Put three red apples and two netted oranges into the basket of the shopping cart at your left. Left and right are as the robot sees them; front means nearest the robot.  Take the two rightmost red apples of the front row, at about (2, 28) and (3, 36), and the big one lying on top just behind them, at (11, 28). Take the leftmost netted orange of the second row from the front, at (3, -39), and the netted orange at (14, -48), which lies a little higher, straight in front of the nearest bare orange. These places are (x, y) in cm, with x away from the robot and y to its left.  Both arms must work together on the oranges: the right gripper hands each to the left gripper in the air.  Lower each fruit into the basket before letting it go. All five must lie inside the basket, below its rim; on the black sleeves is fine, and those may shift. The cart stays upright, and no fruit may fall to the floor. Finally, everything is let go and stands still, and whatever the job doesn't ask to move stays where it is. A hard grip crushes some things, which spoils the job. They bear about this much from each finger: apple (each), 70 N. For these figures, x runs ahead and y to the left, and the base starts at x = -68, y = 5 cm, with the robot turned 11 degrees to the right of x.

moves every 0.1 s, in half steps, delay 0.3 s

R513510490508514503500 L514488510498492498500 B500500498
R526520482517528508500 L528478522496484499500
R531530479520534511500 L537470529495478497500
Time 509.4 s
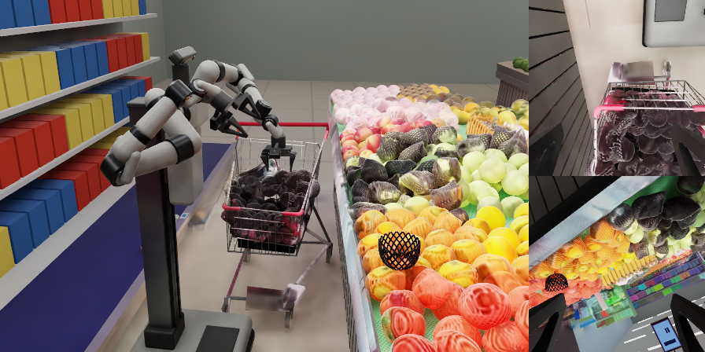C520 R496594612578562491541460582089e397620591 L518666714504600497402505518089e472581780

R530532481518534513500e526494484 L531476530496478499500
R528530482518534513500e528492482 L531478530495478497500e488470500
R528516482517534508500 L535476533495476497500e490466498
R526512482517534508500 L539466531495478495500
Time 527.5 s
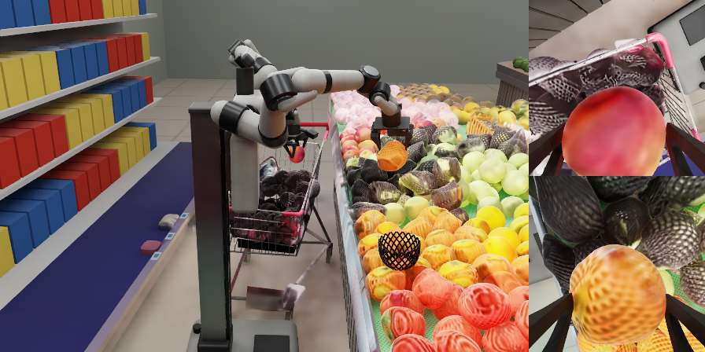C520 R604611622521593532595488472076e514561573 L536671778511599496446502416079e479555763

R494484570503468478490 L440554521502502508490
R490486572503468478490 L440554517502504506490
R490492570501470478490 L440552519502504506490
R490494570501470476490 L440552519502502508490
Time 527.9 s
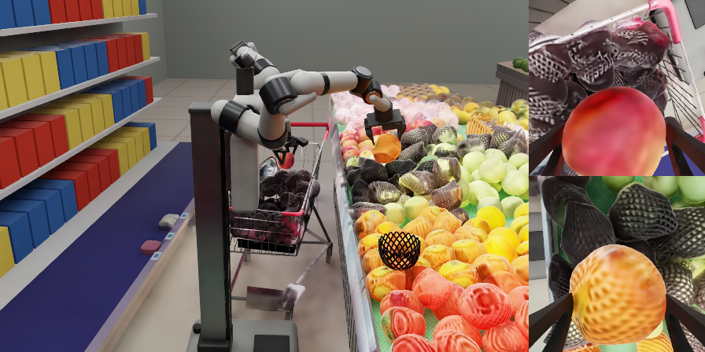C520 R601611636523589539597477493076e514563572 L525681782506600498446502416079e481557764

R488496572501468478490 L440554519502502508490
R488498572501468478490 L440554517502504508490
R488498572501468478490e518510508 L436554515500504508490
R486498572501470478490e520512510 L438552515502504508490
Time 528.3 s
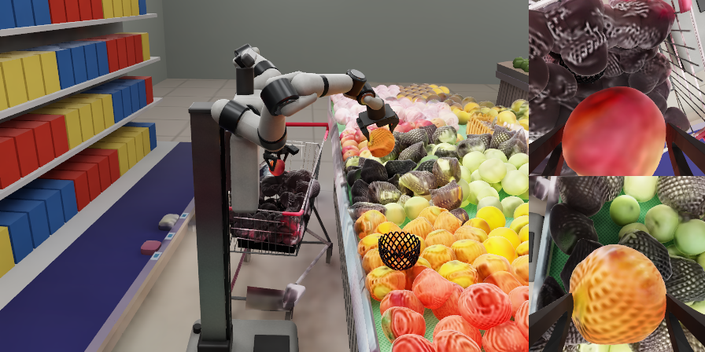C520 R598611650526585546593465512076e515564573 L515690787504600500445502416079e485561766

R488500570501470478490 L436552517502504508490
R488500570501470478490 L440556513500504508490
R484500574501468478490 L440558515500504506490
R484502574501468478490 L444564509500502506490
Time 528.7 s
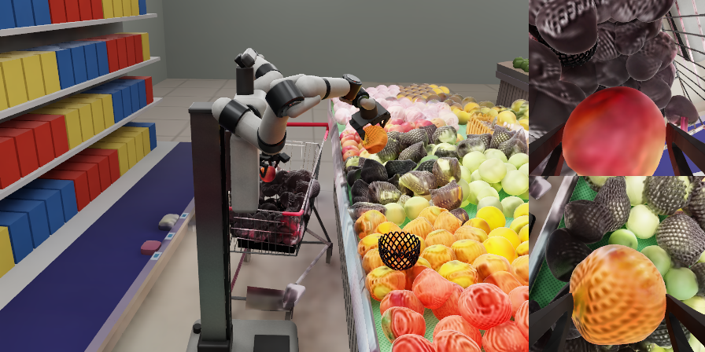C520 R596613663527581552583453530076e519565575 L504699791500600502444502417079e490568769

R486504572503470478490 L444566507500500508490
R486504570503470478490 L452570503500502506490
R486506570503470478490 L458572503
R486510572501468478490e537512529 L466576503
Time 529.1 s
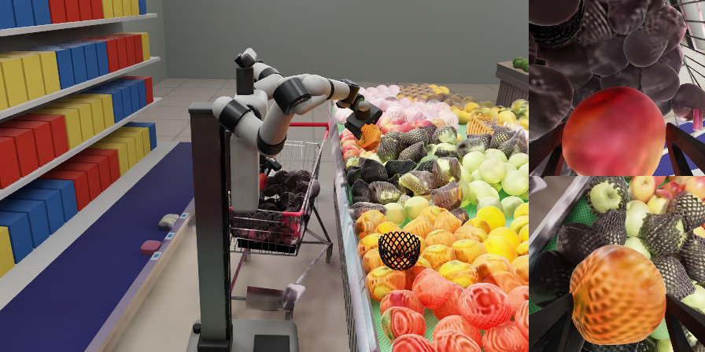C520 R593615677526576559568442545076e524564579 L495711795497600504442501418079e495578771

R484512568501470478490e537514529 L472574499
R485512554504476484490 L474560497498500504490
R489510544504480486490 L478550495
R493504540504482486490 L484544496
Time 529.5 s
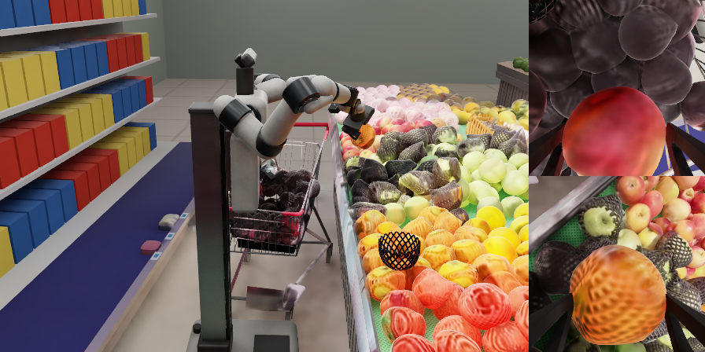C520 R590618690524573564549434556076e530565585 L490724797496600505442502419079e499591773

R491502536502484488490 L484538498
R491500528502486490490 L484532496
R495496524504488490490 L486526496
R497494522504490492490 L488520496
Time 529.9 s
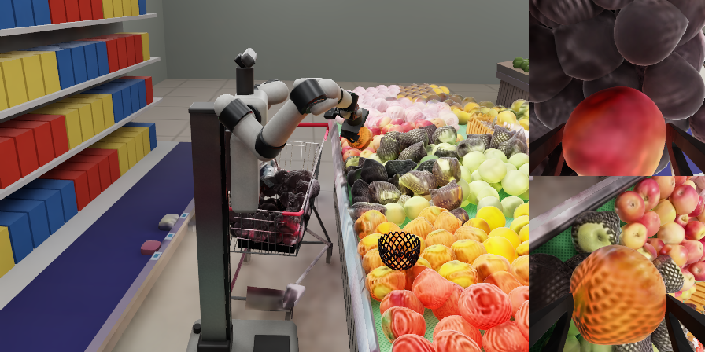C520 R588623697521571567538431561075e535566589 L488732797495600504442501419079e501601772

R496492518502494494490 L488514496
R496490516502494494490 L488512500
R496490516504494492490 L488514500
R498492516504492492490 L488516498
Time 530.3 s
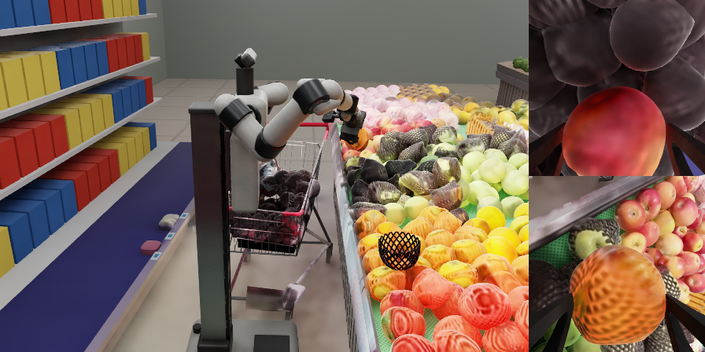C520 R587625700520570569533429563075e537567591 L488736796495600504441500419079e501605772

R494494516502492494490 L488516496
R496490514502494494490 L490512494
R498486510502496496490 L490506498
R500484508 L490504498
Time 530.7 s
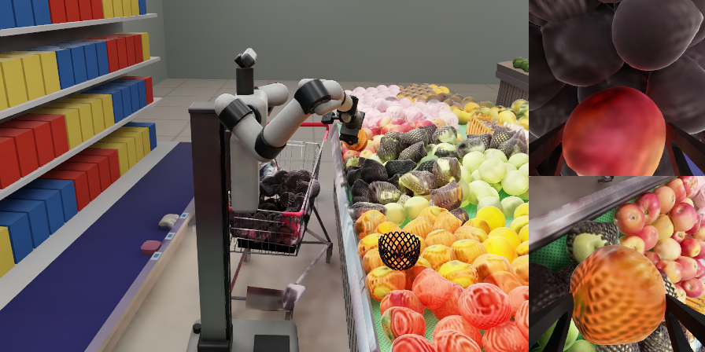C520 R587626702519569569529428563075e538567592 L487738797495600505441501419079e501607771

R500486506 L490502500
R498488506 L490502498
R498488506 L490502498
R500490506 L492502498
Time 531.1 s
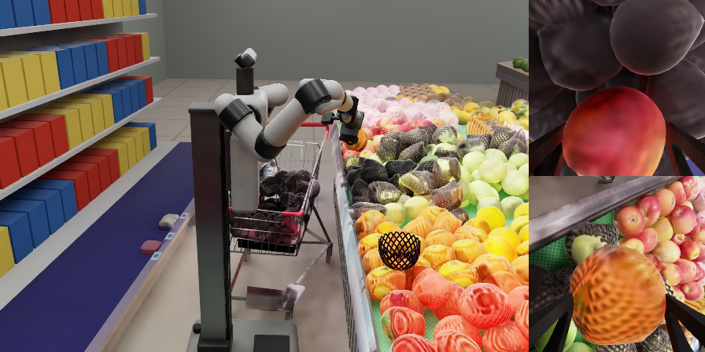C520 R587625702519569570528428564075e538567593 L488739797495600505441501419079e501608771

R500494502 L494502498
R500496502
hold
hold
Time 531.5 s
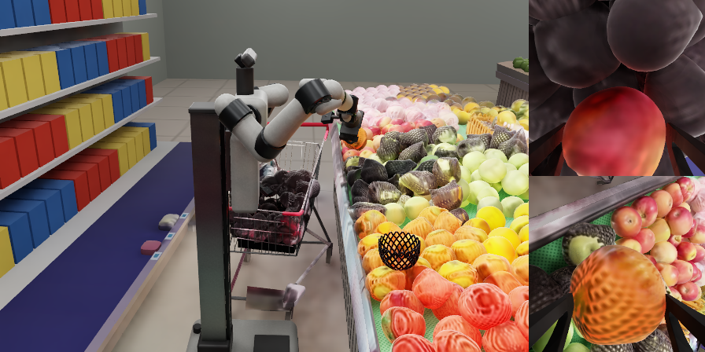C520 R587624703519569570527428563075e538567593 L486739797495600504441500419079e501609771

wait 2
L500500500500500500514
L500500500500500500511
L500500500500500500509
hold
